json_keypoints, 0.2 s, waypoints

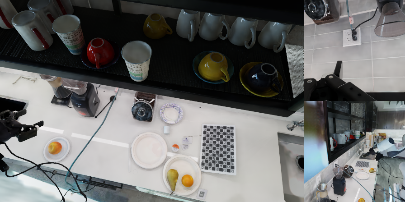R 491 90 525, 77 -22 -60, 28 96 1, 88. Camera 321 -417 1199, 46 13 -88, 25 -97 -1
{"arm": {"points": [398.8, 117.2, 596.9, 475.7, 38.3, 524.8, 506.5, 142.2, 525.4]}}

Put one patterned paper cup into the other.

{"arm": {"points": [408.1, 96.5, 640.3, 488.9, 18.5, 571.6, 518.0, 122.9, 572.9]}}
